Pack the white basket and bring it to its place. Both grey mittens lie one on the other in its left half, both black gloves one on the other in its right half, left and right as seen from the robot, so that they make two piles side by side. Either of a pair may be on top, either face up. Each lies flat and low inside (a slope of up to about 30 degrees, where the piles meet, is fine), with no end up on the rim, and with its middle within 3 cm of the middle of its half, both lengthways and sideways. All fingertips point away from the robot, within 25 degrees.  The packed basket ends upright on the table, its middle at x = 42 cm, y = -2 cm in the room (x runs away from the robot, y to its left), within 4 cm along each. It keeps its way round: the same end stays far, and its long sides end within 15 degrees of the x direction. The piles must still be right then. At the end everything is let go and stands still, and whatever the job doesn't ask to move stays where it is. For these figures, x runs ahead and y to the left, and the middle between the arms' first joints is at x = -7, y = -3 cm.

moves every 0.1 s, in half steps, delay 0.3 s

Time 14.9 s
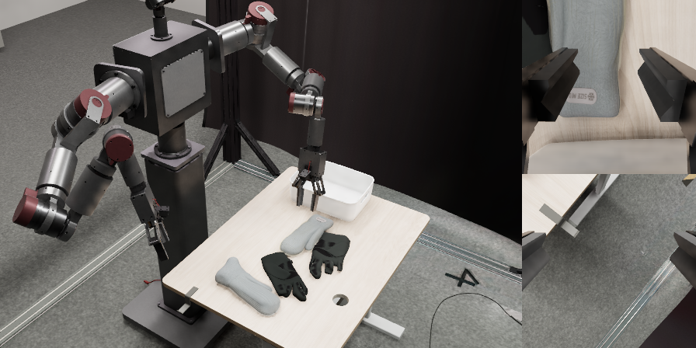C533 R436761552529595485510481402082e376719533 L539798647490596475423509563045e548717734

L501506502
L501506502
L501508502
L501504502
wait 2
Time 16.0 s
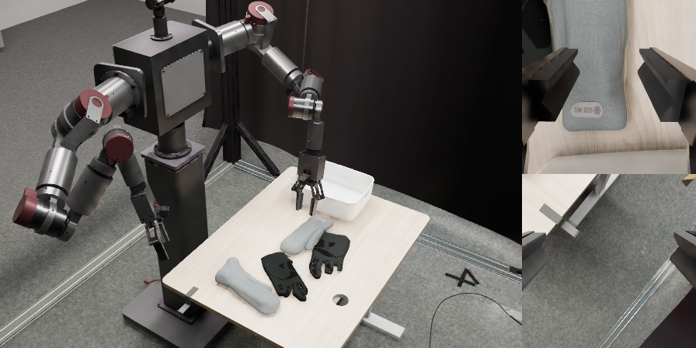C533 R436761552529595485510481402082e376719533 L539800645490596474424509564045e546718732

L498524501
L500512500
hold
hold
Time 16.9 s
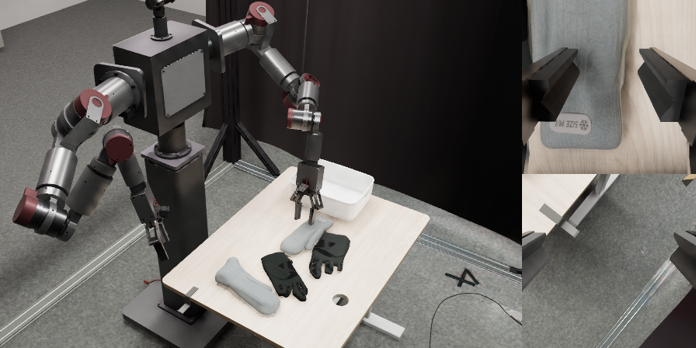C533 R436761552529595485510481402082e376719533 L538809645491596475421508561045e543721731

L500500500500500500489
L500500500500500500493
L500500500500500500493
L500500500500500500493
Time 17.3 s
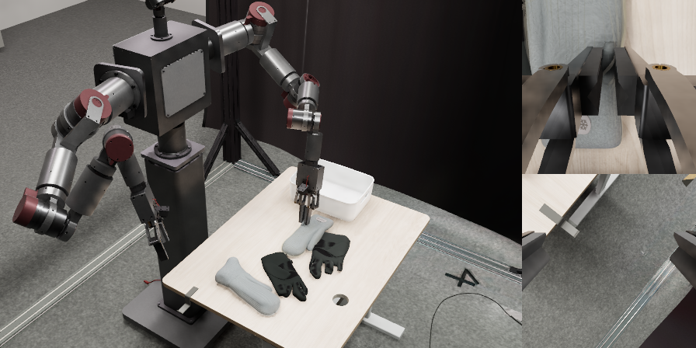C533 R436761552529595485510481402082e376719533 L538809645491596475421508561008e543721731

hold
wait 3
L502484499497498499493
L503468498497496499493
L511440495496492498493
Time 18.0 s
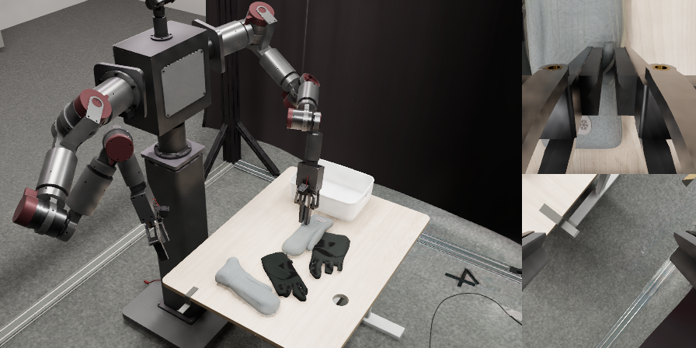C533 R436761552529595485510481402082e376719533 L538809645491596475421508561008e544721732

L515414490493488497493
L521392488489486495493
L523378487489484495493
L531378506491474494493
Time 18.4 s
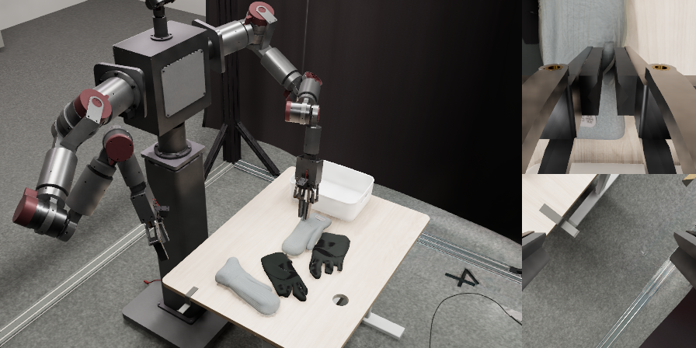C533 R436761552529595485510481402082e376719533 L538801645492596472418510557008e546720733

L535380522492460496493
L537412547495452496493
L535440566498446497493
L533468577502444499493
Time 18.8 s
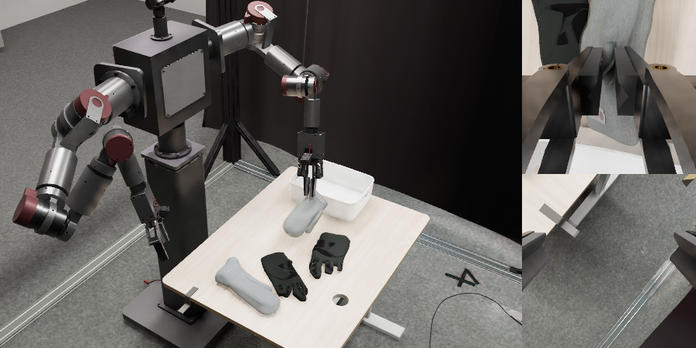C533 R436761552529595485510481402082e376719533 L542776645501594465409515539008e552713735

L531484581504446499493
L529496584504444499493
L527500586503444501493
L527502586504446502493
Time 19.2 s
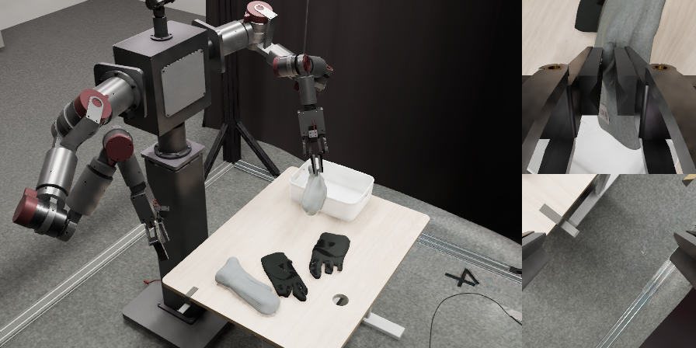C533 R436761552529595485510481402082e376719533 L550764659516593468401516498008e556711739

L528502587506444501493
L526502587506444501493
L524500585504444502493
L523500576503452501493
